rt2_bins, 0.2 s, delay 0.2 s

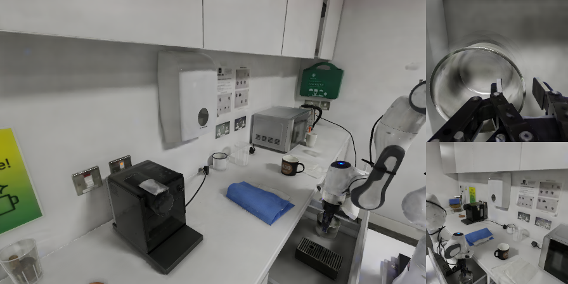R 316 -156 -127, 0 -5 -100, -1 100 -5, 41. Camera 230 783 594, 60 -72 -35, -76 -64 0

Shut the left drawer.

0 126 129 128 129 128 128 140
